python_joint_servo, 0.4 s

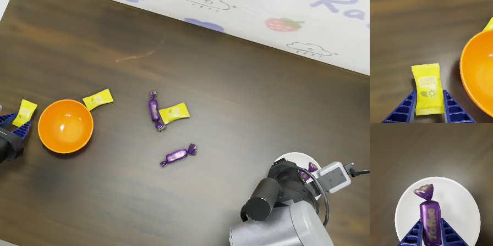R joints -15 -23 36 -128 8 104 -3, 338 -183 91, 50 -24 -83, -66 -73 -19, 22. L joints 31 38 11 -109 65 30 121, 292 410 45, 74 -12 -67, -16 -99 0, 33. Camera 174 3 1009, 22 7 -97, 30 -95 0
right.servo_j([-0.267, -0.403, 0.629, -2.226, 0.131, 1.816, -0.058])
right.gripper.move(0.022)
left.servo_j([0.543, 0.672, 0.193, -1.905, 1.137, 0.516, 2.107])
left.gripper.move(0.033)

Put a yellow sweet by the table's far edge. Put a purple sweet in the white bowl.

right.servo_j([-0.228, -0.407, 0.664, -2.110, 0.161, 1.668, -0.017])
right.gripper.move(0.000)
left.servo_j([0.440, 0.628, 0.208, -2.128, 0.872, 0.762, 1.831])
left.gripper.move(0.000)
